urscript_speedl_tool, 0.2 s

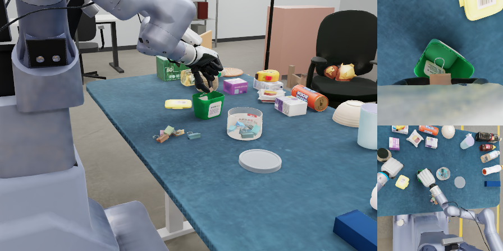R 65 321 1080, 12 99 2, 30 -6 95, 31, tips -19 96 116, -36 122 141, -32 79 89, -45 82 71, -59 81 57. L -6 283 1245, -10 96 -25, 98 5 -20, 52, tips -3 90 126, 14 134 146, 18 81 91, 33 83 75, 50 82 65. Camera 413, 0 38 93, 100 0 0

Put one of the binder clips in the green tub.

speedl(in_tool([-0.002, 0.016, 0.023, 0.01, -0.03, -0.01]), a=5) # right
rq_move(214) # right
set_thumb([0.000, 0.000, 0.000]) # right
set_index([0.000, 0.000, 0.000]) # right
set_middle([0.000, 0.000, 0.000]) # right
set_ring([0.000, 0.000, 0.000]) # right
set_little([0.000, 0.000, 0.000]) # right
speedl(in_tool([0.000, 0.000, 0.000, 0.00, 0.00, 0.00]), a=5) # left
rq_move(109) # left
set_thumb([0.000, 0.000, 0.000]) # left
set_index([0.000, 0.000, 0.000]) # left
set_middle([0.000, 0.000, 0.000]) # left
set_ring([0.000, 0.000, 0.000]) # left
set_little([0.000, 0.000, 0.000]) # left
